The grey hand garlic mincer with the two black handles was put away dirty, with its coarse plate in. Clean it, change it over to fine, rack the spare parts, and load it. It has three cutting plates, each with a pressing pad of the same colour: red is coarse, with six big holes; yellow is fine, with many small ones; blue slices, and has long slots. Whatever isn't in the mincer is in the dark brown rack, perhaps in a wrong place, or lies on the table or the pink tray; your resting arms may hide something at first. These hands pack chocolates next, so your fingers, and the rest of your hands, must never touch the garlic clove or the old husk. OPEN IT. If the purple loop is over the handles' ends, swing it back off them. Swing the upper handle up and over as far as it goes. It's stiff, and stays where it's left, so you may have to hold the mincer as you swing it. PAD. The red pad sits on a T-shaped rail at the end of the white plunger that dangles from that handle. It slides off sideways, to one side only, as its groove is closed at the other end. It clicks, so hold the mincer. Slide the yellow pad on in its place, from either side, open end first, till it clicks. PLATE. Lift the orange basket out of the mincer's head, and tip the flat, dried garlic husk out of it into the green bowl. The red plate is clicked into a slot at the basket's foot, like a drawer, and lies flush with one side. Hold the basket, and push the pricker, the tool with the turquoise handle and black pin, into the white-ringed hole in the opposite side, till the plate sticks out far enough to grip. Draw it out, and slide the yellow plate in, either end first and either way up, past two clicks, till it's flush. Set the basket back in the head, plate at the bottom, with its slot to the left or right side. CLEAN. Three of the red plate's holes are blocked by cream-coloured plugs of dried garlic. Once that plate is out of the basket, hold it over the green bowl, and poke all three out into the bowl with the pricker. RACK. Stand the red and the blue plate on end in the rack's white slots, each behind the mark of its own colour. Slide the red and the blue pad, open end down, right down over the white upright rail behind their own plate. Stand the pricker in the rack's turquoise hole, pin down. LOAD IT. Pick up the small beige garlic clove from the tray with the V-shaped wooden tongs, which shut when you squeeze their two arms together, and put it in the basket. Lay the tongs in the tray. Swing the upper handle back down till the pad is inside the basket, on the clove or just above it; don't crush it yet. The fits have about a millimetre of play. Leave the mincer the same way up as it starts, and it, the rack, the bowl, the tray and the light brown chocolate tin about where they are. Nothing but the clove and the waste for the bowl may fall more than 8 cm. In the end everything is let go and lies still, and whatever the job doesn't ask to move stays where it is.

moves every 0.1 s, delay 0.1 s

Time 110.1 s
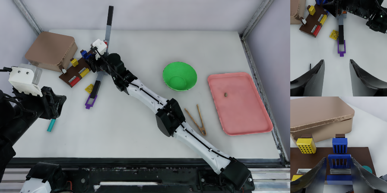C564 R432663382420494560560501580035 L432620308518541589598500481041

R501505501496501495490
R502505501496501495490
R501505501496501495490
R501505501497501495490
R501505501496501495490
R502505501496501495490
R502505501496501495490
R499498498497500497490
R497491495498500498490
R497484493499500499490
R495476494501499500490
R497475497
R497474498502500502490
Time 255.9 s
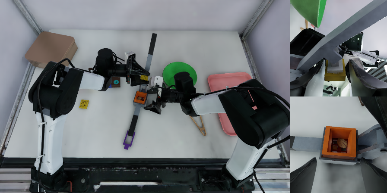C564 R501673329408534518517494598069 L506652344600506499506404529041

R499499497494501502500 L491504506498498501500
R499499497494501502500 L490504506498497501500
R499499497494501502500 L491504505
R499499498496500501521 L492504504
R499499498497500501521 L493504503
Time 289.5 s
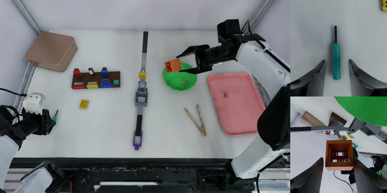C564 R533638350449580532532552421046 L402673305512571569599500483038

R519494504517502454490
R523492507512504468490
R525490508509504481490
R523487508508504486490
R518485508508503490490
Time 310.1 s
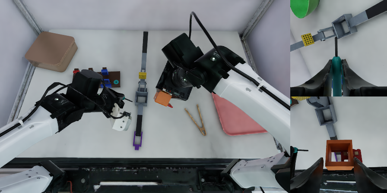C564 R521630317485588545592530473046 L481645316570566528463567436015

R520486503512486500490 L542502501477465498490
R505494504507489499490 L543510506473455498490
R496498505503492500490 L534511512476452497490
R495501504502494500490 L527506515481454496490
R501500503503495500490 L512499513489465496490
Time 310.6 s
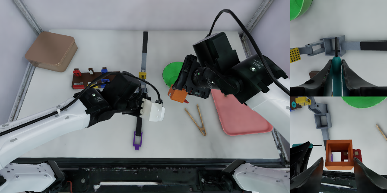C564 R530624317480582554593533486046 L499650314559575531488545412014

R506497502505494500490 L504493512495476496490
R524490498513491498490 L498490509499486497490
R541483495521489497490 L499489508500491498490
R540482495522489496490 L504490508500491498490
R529482498521489496490 L509492508499490498490
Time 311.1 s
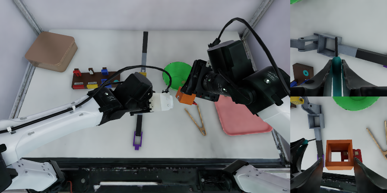C564 R540624315479577560595531493046 L501652315552577538512537408015

R509487505514490497490 L524504509494476495490
R498497508507491497490 L535518509488463494490
R495499509504493498490 L534521509488461493490
R495498508503495499490 L525517510491464493490
R504498505507495498490 L507505508496474495490
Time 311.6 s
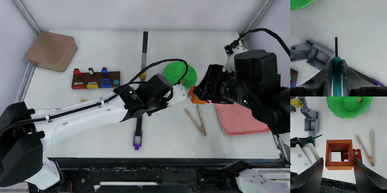C564 R546621313478569569596528503046 L513657317544579544539527412015

R513497502511494496490 L501494509499483496490
R529495495519493491490 L500491507501490497490
R540490490527491487490 L500493505501494499490
R542488489532491483490 L503498506500492499490
R540489490533490480490 L508501507500488498490
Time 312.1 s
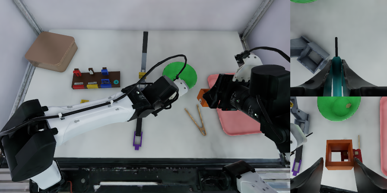C564 R557623310481559578598519510046 L514659318539578548556522420015

R522490498523491483490 L517510509499479494490
R508490505514492489490 L523518511498470492490
R497489510507493494490 L526522514498465489490
R494493509504494497490 L527521518500463486490
R495494508503496498490 L521517518502465485490
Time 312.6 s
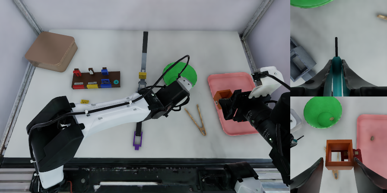C564 R566621307484543589599501517046 L522667320530578554576514436015

R496494507503496499490 L519512520503467485490
R496495506503497500490 L519507519505471486490
R497496503 L519505519505474487490
R498496501 L513500515505481490490
L506496511504488494490
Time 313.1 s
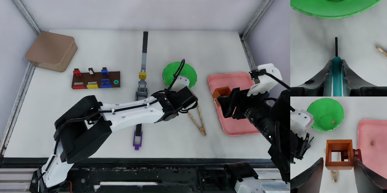C564 R565619309481541589598499521046 L529675323521575562594502466015

L502492510504493497490
L501490509504495498490
L501491509504497499490
L500492508504498500490
L500493507504499500490
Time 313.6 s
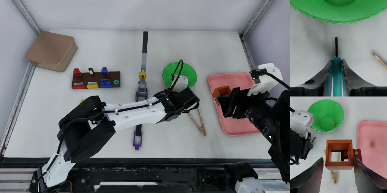C564 R565619309481540590598499521046 L530675325519574565596498473015

L500495505
L500497503
L500498502
hold
hold
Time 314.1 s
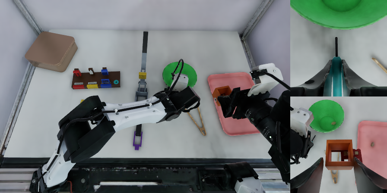C564 R565619309481540590598499521046 L531674326518572567597499475015

hold
hold
hold
hold
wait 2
L500503500
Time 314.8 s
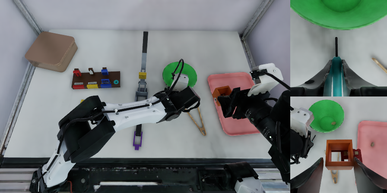C564 R565619309481540590598499521046 L531674326519572567597499474015

L500507500
L500508500
L498511500
L496515500498499501490
L494518500498499502490
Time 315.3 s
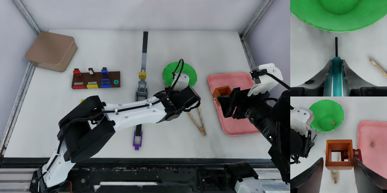C564 R565619309481540590598499521046 L532673327520570568596498474015

L493519499498499503490
L494518498498499503490
L494516497498499503490
L493515498498499502490
L493514498498499502490
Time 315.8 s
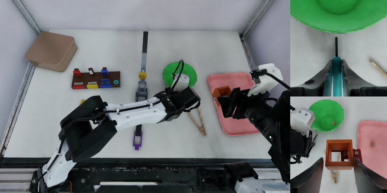C564 R565619309481540590598499521046 L532674327520570568596498474015

L493514498498499502490
L493513497498499503490
L494512497498499502490
L496507498
L497503499
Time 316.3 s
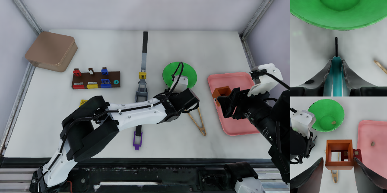C564 R565619308481540590598499521046 L531677326519572567597499474015

hold
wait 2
L500499500500500500516
L500499500500500500516
L500499500500500500514
hold
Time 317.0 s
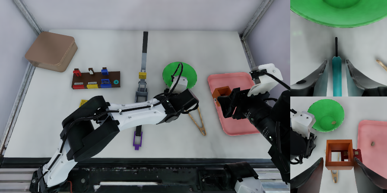C564 R565619308481540590598499521046 L530678326518572567597500474029

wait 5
L498489490
L496478479
R493508499502491489490 L492471477496502500528
R485516497504481477490 L489464477493503500528
R477524496508471464490 L491458482489506498520
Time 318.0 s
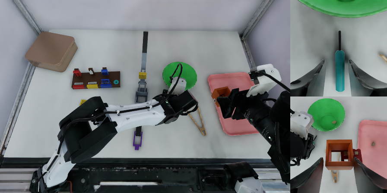C564 R563621308479541589597497525046 L528677323516574566597501475047

R475524498513466456490 L491458484485508497500
R478517502517468457490 L492457484481511496500
R481510505519471461490 L490454488479512496500
R491499509517482473490 L492455488481512495500
R498492510514491483490 L494459486483513495500
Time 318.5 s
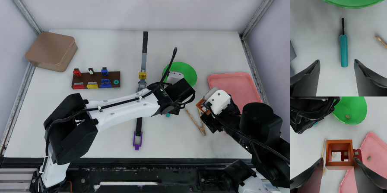C564 R552634304461548579567456560046 L524667320521584551595494470057

R503488510511497491490 L497468484488511496500
R503488509509499495490 L500475485492510497500
R501491507507499496490 L501477488495508497500
R501492506506499497490 L502475492497507496500
R490500503508491489490 L498461492491509493500
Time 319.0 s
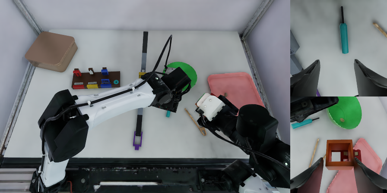C564 R552632305461545580558444560046 L522663317524590537593489466057

R479508500511482480490 L494449491484512490500
R468516496514474472490 L493446492483512489500
R466518494517471467490 L492452489485511490500
R478510498515480475490 L494467483489511493500
R489502502511489484490 L498475480492510495500
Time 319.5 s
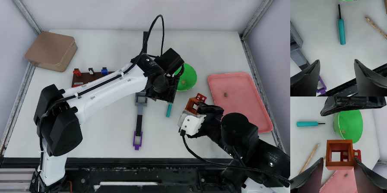C564 R541638303451546574523425563046 L519654319532592523591477465057

R499495506508497492490 L501476484496509495500
R501495505505500496490 L503475488498507494500
R501498503502500498490 L499462488492509490500
R501501502 L495449486485512485500
R495504500502496495490 L489435484479514480500
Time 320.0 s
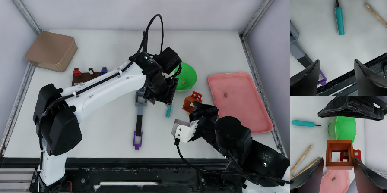C564 R540637303450545574511418557046 L518652316535593513589472463057

R490507498505492491490 L484432481474515477500
R478512494510484483490 L487450477478513482500
R470514490515477477490 L494468473484512488500
R466513490518475475490 L501484474489510493500
R468509492520475475490 L504488477493509495500
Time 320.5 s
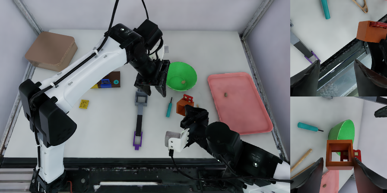C564 R533642301445547569487414549046 L512636317551586494580450466057

R472504495520479479490 L505489483496508495500
R475501496519482483490 L506489485497507495500
R477500496517483485490 L506490488498506495500
R478502496516484486490 L505492491499504496500
R485498498512489491490 L503495495500502498500
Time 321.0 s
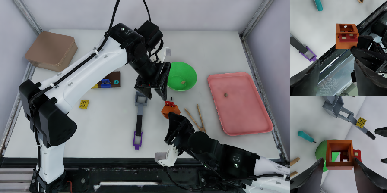C564 R522647297439550562453415523046 L513634313553584487576446464057

R491498499508493495490 L501496499
R497496501504497498490 L500497501
R499497501 L500497501
L499499501
hold
